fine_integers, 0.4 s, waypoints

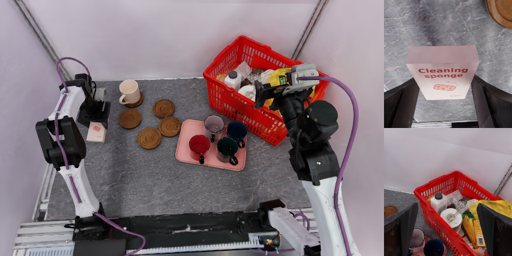R 294 -262 481, 98 14 12, 13 -98 12, 84. L 418 365 85, 14 1 -99, -11 -99 -2, 68. Camera -138 -13 967, 51 -3 -86, -5 -100 1
29432,-26182,48119,-20602,-2725,-23364,8440,41830,36497,8478,-31116,1685,-2256,6842

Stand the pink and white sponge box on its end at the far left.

29430,-26178,48123,-20586,-2722,-23371,8440,49895,37937,11902,-29384,726,-10414,6368
